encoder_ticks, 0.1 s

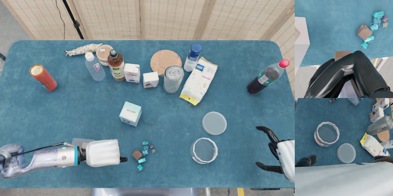R joints 7 -54 2 -104 -92 84 1, 329 -351 227, 33 56 -75, 88 10 46, 102, tips -16 72 136, -21 160 137, -27 79 86, -39 82 70, -56 79 65. L joints -55 -73 8 -82 126 61 -5, 287 110 105, -16 -16 -97, 3 -99 16, 32, tips 9 96 113, 27 126 138, 30 80 88, 41 83 68, 58 79 64. Camera 235 -11 846, 36 2 -93, 4 -100 0
2127,1434,2076,866,1000,2999,2059,102,-16,72,136,-21,160,137,-27,79,86,-39,82,70,-56,79,65,1423,1221,2140,1116,3485,2743,1995,32,9,96,113,27,126,138,30,80,88,41,83,68,58,79,64

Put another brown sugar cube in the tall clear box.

2127,1434,2076,866,1000,2999,2059,102,-16,72,136,-21,160,137,-27,79,86,-39,82,70,-56,79,65,1471,1315,2147,1075,3459,2794,1951,0,9,96,113,27,126,138,30,80,88,41,83,68,58,79,64
